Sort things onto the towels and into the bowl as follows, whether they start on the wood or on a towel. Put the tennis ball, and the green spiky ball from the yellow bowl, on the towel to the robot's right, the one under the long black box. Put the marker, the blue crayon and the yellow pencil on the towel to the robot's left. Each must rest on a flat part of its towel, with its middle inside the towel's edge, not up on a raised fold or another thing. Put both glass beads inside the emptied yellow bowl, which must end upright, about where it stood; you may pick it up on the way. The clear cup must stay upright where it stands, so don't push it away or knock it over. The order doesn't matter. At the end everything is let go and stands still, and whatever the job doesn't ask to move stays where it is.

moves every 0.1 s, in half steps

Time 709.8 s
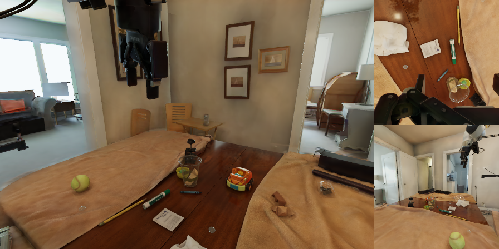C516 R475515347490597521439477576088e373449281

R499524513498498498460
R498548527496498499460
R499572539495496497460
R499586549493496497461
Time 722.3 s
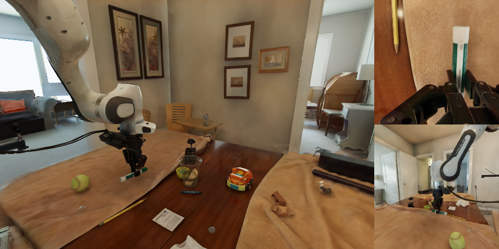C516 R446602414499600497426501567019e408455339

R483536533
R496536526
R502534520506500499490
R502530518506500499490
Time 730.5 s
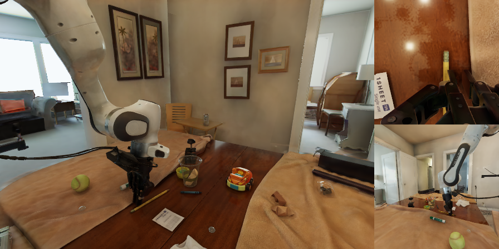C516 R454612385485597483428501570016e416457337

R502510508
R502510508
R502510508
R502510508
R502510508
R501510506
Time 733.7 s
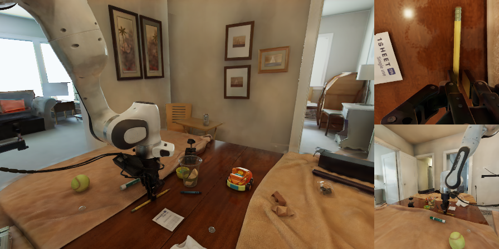C516 R466614393500600500430500571016e418459339

R508498500
R508498500
R508498500
R508498500
R508498500
R508498500
R508498500
R508498500
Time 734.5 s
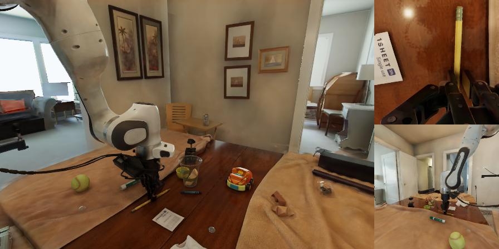C516 R466614393500600500430500571016e418459339

R506498501
R504498501
R502498502
hold
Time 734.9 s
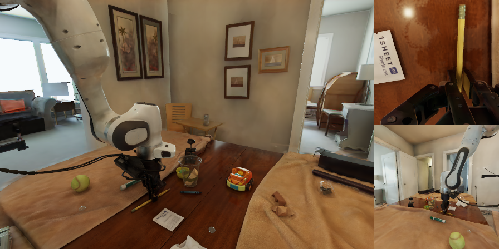C516 R467614393500600500430500571016e419459339

hold
hold
hold
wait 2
R500498498498500500483
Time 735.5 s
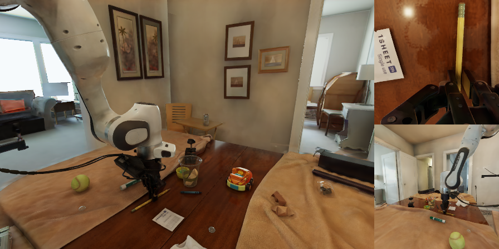C516 R467614393500600500429500571015e419459339

R500498498498500500483
R500498498498502500486
R500498498500502500493
R500498500500502500493
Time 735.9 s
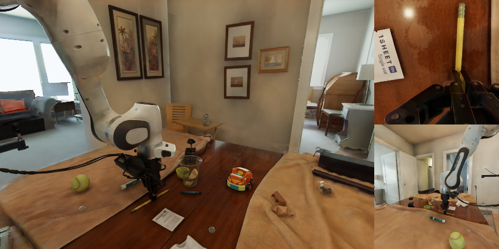C516 R467614393500600500429500570007e419459339

R500498500500502500493
hold
hold
hold
hold
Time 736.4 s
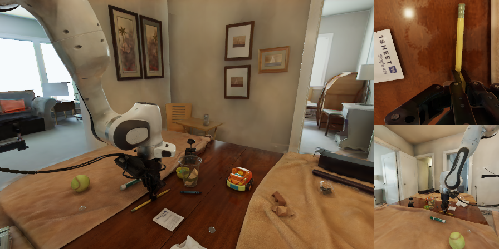C516 R467614393500600500429500571007e418459338

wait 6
R500468500
R498438502500502500493
R490404527500506500493
R483378551500510500493
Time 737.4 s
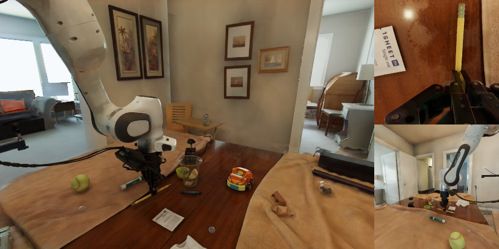C516 R467607395499600499431500572007e416457336

R472398574502510498493
R466430586502508498493
R465464588500506500493
R472490566
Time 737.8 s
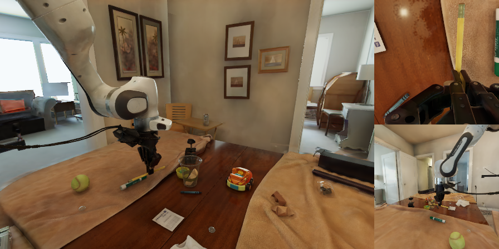C516 R463594407500600500434500575007e410453333

R477502571498504500493
R479512579498506500493
R476514594498506500493
R479516581
